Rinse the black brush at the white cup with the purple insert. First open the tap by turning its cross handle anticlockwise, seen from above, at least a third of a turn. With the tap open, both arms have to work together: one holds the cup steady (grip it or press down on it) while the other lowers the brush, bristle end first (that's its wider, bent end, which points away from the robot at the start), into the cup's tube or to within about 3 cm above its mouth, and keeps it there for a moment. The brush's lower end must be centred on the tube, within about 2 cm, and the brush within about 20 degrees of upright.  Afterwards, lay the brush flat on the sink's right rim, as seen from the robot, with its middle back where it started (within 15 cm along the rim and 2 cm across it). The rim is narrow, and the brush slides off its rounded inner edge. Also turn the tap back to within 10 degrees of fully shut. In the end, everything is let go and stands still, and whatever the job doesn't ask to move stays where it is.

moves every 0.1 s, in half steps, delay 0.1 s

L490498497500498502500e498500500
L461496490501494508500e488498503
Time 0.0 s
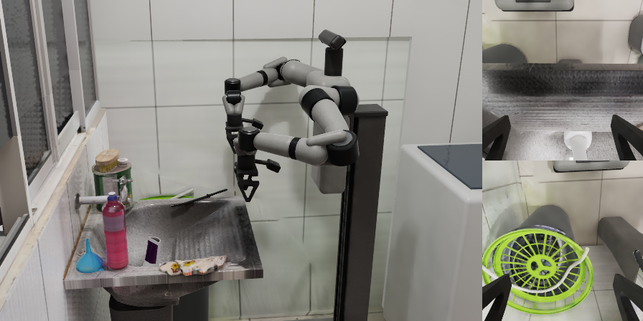C520 R494672748502600499508499400089e545606814 L505679657501600501512501401089e570620603

L422490479502488518500e477494505
L383478469503484528500e465490508
L357464466502484534500e452486513
L341452462502486538500e442478516
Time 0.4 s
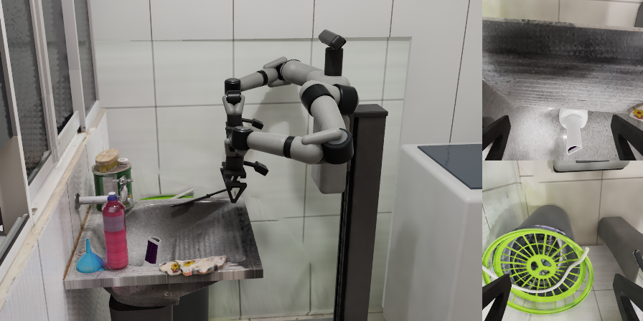C520 R494672748502600499508499400089e545606814 L489678652488599502519505402089e565618605

L333438463499488540500e435470521
L335426463495492542500e431460524
L342416470491500541500e432450529
L356410476488504539500e436444533
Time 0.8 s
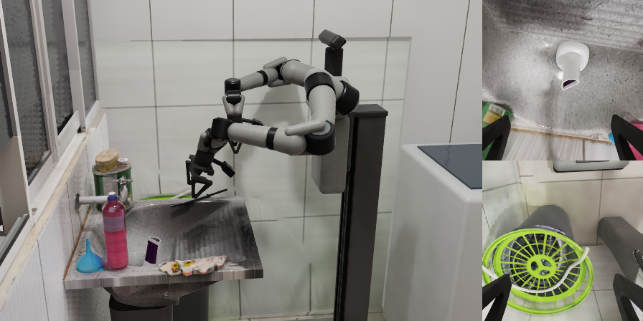C520 R494672748502600499508499400089e545606814 L458668644462593499524509403089e554612609

L371406481486508537500e442442536
L393408488484510532500e450442535
L417418490483510524500e460448532
L438434495486508519500e471458527
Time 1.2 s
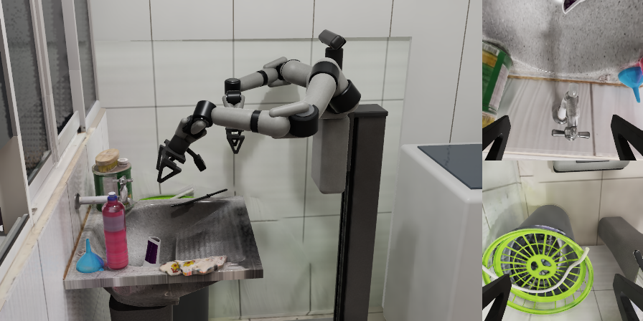C520 R494672748502600499508499400089e545606814 L437655639444583494518505402089e544603614

L462456500491506511500e482474518
L484480502495502506500e491488509
L496496502
hold
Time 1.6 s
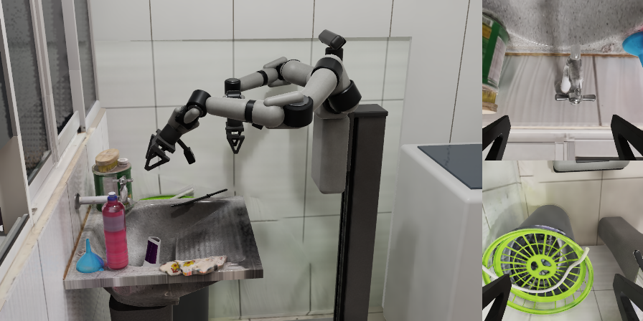C520 R494672748502600499508499400089e545606814 L429645638437577491514500401089e540597618

hold
hold
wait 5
R498500496 L493504491500504502460
R495502491500498500500 L486508482499506506460
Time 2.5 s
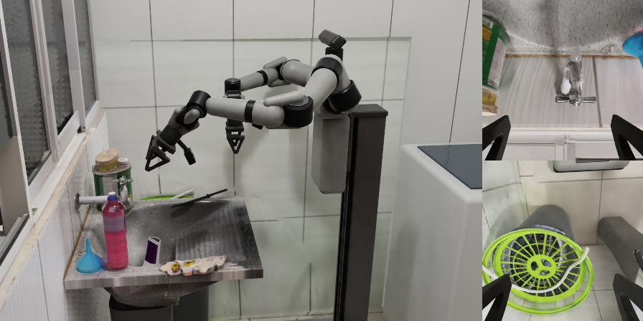C520 R494672748502600499508499400089e545607814 L428646638436577491514500401082e540597618

R497502492 L488510481499504506460
R495502491500496502500e489492493 L488510481501504506460
R491502489500494502500e487488490 L484508478501506506461
R487498488500494504500 L486506478501504506477
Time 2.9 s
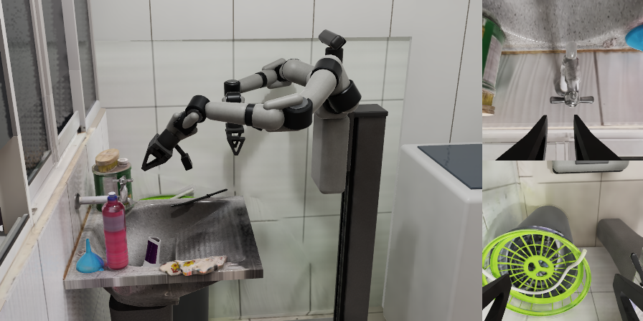C520 R494673746503600499510499400089e544608813 L426648635433574493510499400012e540599618

R484496484500494504500 L488508483501504506500
R490502481500492502500 L486510482501506506500
R490504485500494502500e483496488 L488508481501504506500
R488502483500494502500e481488488 L488510483501504506500
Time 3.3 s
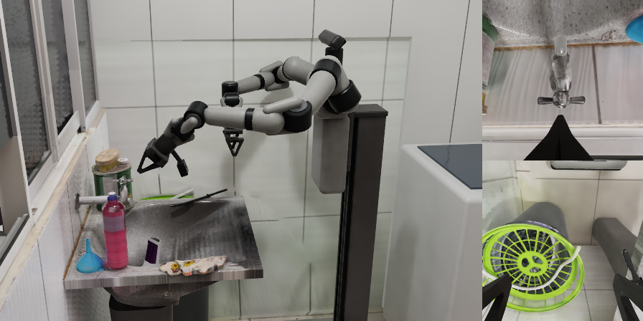C520 R492673743502600498513498401089e541610811 L423649632430571495506499400000e540601618

R480498480500492504500 L484510482501506506500
R480496482499492506500 L486508480501504506500
R490504481500492502500 L487514490
R490506483502492502500e480494484 L484518496
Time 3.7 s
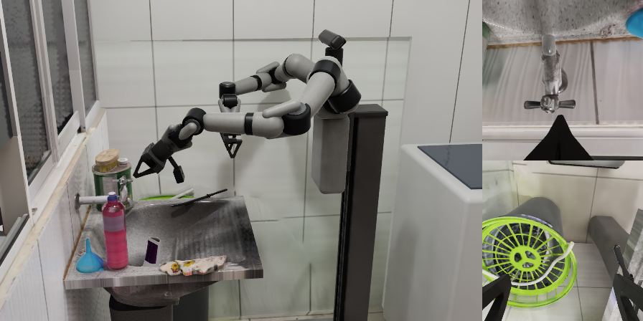C520 R489673739500600497519497402089e537610808 L421651628427568497503499400000e539603618

R488504483500492502500e480486486 L484518496502502502500
R484496480500492504500 L486520500
R480498480499492506500 L484522500
R490504481500492502500 L486518502
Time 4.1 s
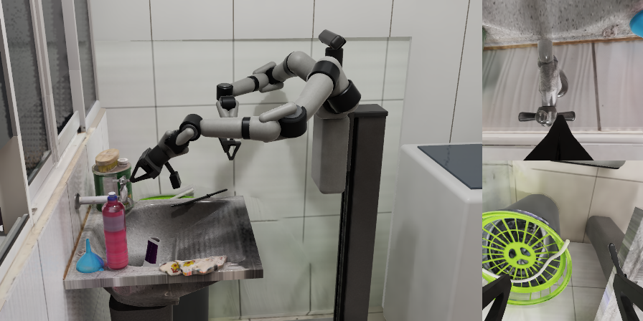C520 R487674735499600497523498403089e534610806 L418655627426567498502499400000e536605620

R490508481500492502500e482496484 L493508511
R486506478502492502500e478492479 L494500515
R486498482500492504500 L497498510
R486498480500492504500 L496498514500488500500
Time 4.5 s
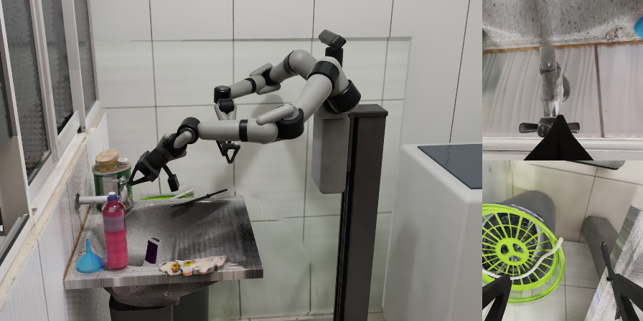C520 R486675731498600497529497404089e531611803 L416657628426567498502499400000e535607622

R486506478500492502500 L498498518500476500500
R488506483500494502500 L500498520502482500500
R490506481500492502500e482490482 L498500516502482500500
R488508481502490502500e480488480 L494500513502476500500
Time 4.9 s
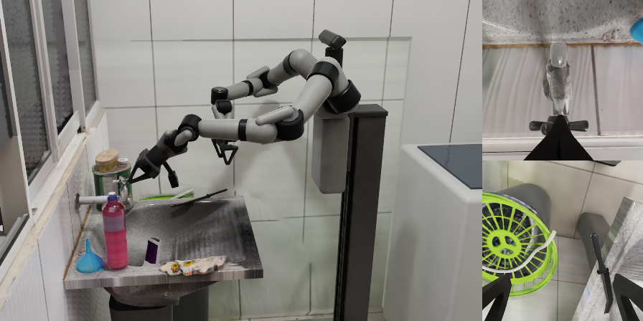C520 R484676727497600496533497406089e528613800 L416657630427567488514498401000e535608622

R486500484502492504500 L496500520504482500500
R486500478500492504500 L492498521504482500500
R484506478500492504500 L488498519502476500500
R488506483500494502500 L490498519502482500500
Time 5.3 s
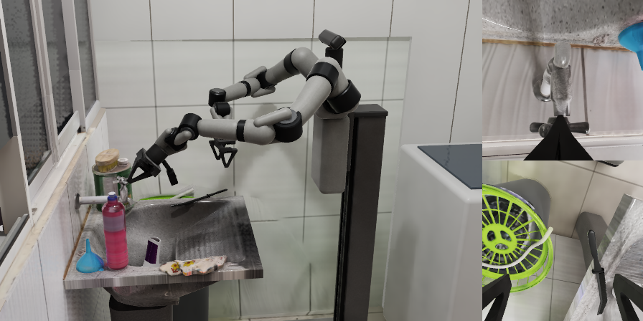C520 R481677724496600496538498407089e525612796 L415657632430567476530498405000e533609624

R490506481500492502500 L488498519504482500500
R486508480500492502500e482500478 L485498512504476500500
R488506483500494502500e486494482 L485498512504482500500
R490504481500492502500 L485498508504480500500
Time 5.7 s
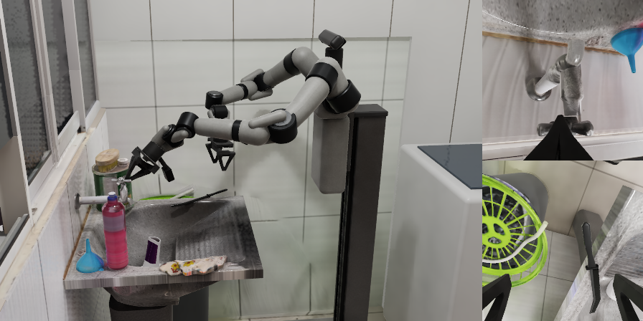C520 R479679720495600495542498409089e522614793 L412657635434567467543498410000e530612628

R486506478500490504500 L484498502502474500500
R492506481500492502500 L485498504502480502500
R492506479500494500500 L486496502502480502500
R488510481500492502500 L482496496502474500500
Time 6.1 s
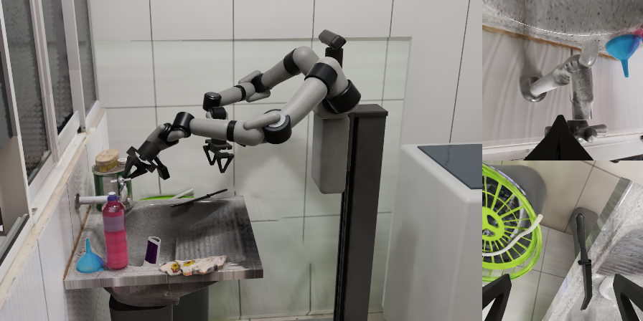C520 R477680716494600495547498412089e519615789 L410658636439567459555499417000e526613633

R490508483500494502500 L484496498500480500500
R492508481498492502500 L484492498500480500500
R488510479498492502500 L481492492502474502500
R490508481 L485492492502480502500
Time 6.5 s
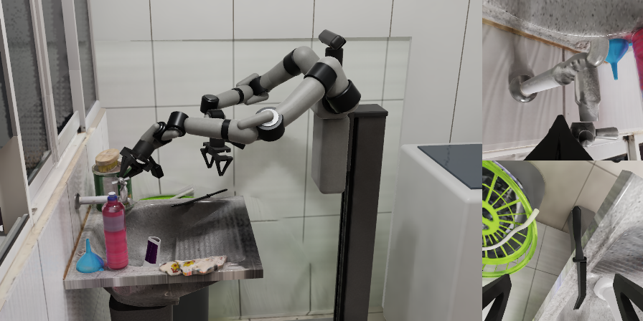C520 R476681714493600495551499414089e518617786 L407658635445568451566499424000e522613639

R494506483500496500500 L498482504500494500500
R491506487500494500500 L507474507
R489506487 L512470503
R491504487498496502500 L509476505
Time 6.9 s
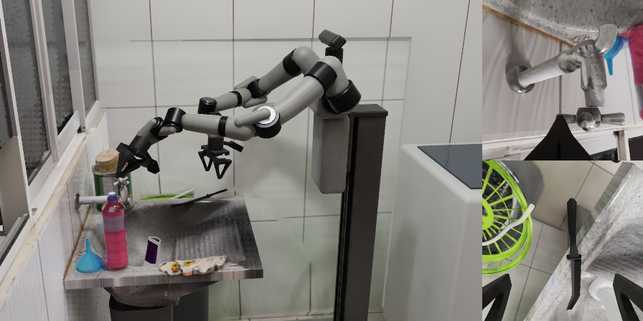C520 R474683710493600495554499416089e516619783 L405655635448567447572500430000e520612643

R493504489 L513486508500508498500
R495506491500496500500 L517494512502514496500
R495506491 L519498510502514496500
R495504491500498502500 L517504506502512496500
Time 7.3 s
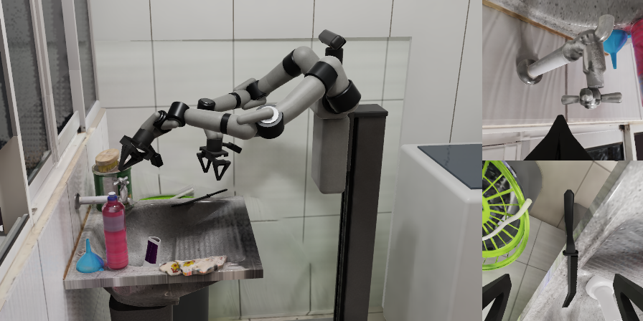C520 R473684708492599494557500418089e515621780 L408650639445567450567500426000e522611639

R495502491 L517506508500512496500
R496502496498498500500e496492496 L511504505500510496500
R496502496e496490496 L509504507502510496500
R494502499 L509504509502510496500
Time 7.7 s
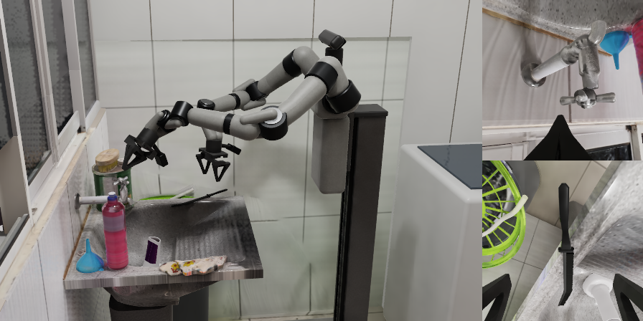C520 R473684706492599492557498418089e514621779 L410650640443568454563499422000e524611635

L511502511502512498500
R500502496500498500500 L511504511502512498500
R498502498 L511504507502510496500
R498504498 L509506505502508496500
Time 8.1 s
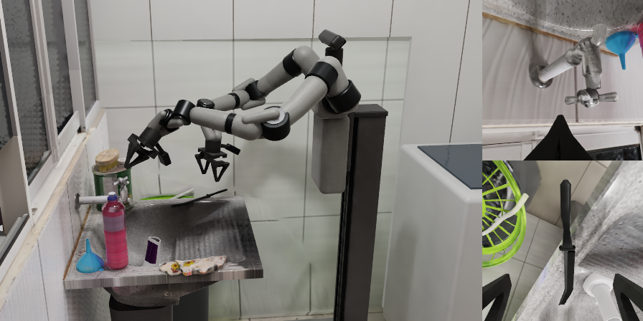C520 R472684706492599492558499418089e514620778 L411650642441569458557499418000e526611633

R498502498502498500500 L509504509502510496500
R498502498 L509504511502510498500
L507504507502506498500
L507504507502506498500
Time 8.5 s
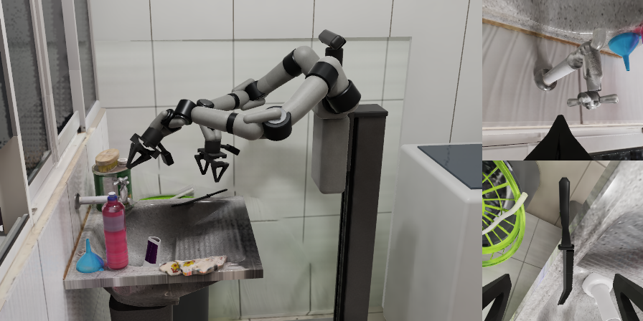C520 R472684705492599493558499418089e514621778 L413650643440570462553499415000e527610631

R498502502500498502500 L509506507502508496500
R498504500e496486498 L511504509502510496500
R500502496e496484498 L509504509502510498500
R496498498502498500500 L509502509502510498500
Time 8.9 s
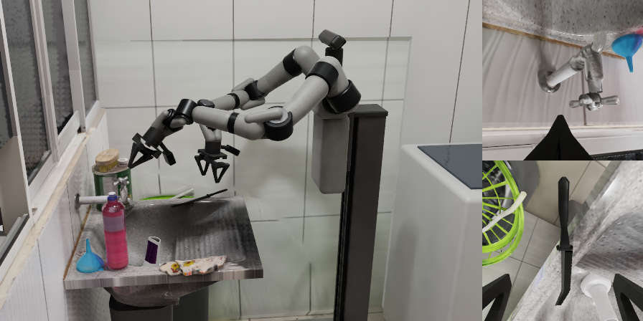C520 R472685705492599492560499420089e513620777 L414650644439571465549499413000e528610630

R490498501 L509504507502508496500
R494498499 L507506505500506496500
L506504505
L504504502
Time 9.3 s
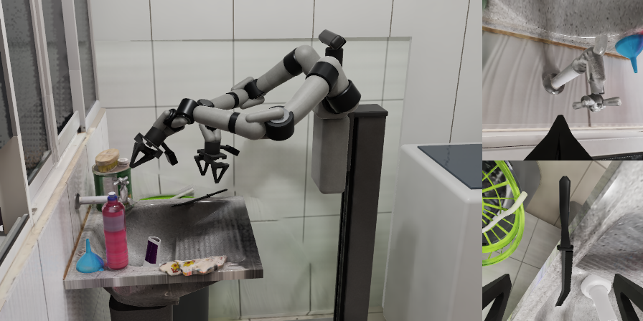C520 R472685705492599493559499420089e513619777 L415650645438572468546499411000e528610629

hold
hold
hold
hold
